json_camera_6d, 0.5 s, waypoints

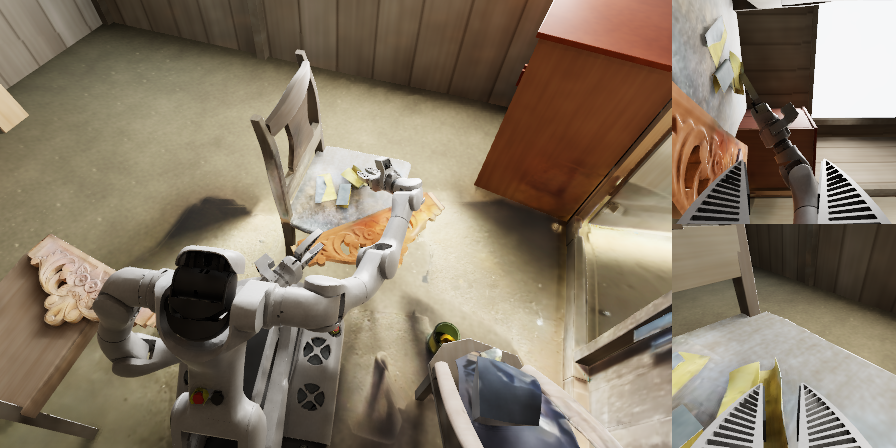R 114 -215 1572, -45 -31 84, 86 -41 30, 32. L -56 52 1224, 63 -64 45, 0 -58 -82, 71. Camera 1188, 0 -58 -81
{"right": {"position": [0.114, -0.215, 1.572], "rotation": [-0.251, -0.855, -0.454, 0.858, -0.413, 0.305], "gripper": 0.032}, "left": {"position": [-0.056, 0.052, 1.224], "rotation": [-0.779, -0.512, 0.362, 0.000, -0.577, -0.817], "gripper": 0.071}}

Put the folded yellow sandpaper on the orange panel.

{"right": {"position": [0.112, -0.216, 1.578], "rotation": [-0.256, -0.853, -0.454, 0.855, -0.419, 0.305], "gripper": 0.000}, "left": {"position": [-0.057, 0.052, 1.224], "rotation": [-0.779, -0.512, 0.362, 0.000, -0.577, -0.817], "gripper": 0.072}}
